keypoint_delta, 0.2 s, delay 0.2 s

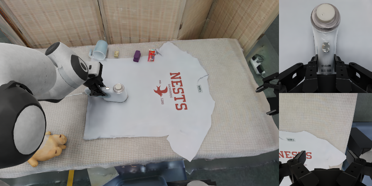R 466 589 265, -28 96 -3, 13 0 -99, 85. L -186 773 411, 38 93 -2, -1 -2 -100, 28. Camera 844, 0 89 46, 100 0 0

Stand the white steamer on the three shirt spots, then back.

R500500500500500500500500500 L505502505501501533500499477
